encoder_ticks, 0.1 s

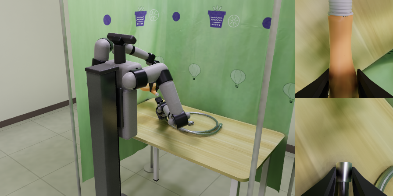R joints -3 38 -49 -123 -2 36 -2, 413 29 29, 61 53 -59, 78 -54 32, 23. L joints -83 24 -92 -55 11 -15 -79, 481 174 156, -25 8 -96, -80 55 25, 38. Camera -1067 -1057 823, 72 60 -34, 64 -77 0
2014,2481,1494,654,2021,2455,2023,23,1107,2326,1006,1420,2169,1881,1145,38

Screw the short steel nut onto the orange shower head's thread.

1996,2503,1472,623,1987,2464,2042,0,1115,2320,1007,1422,2181,1891,1128,0
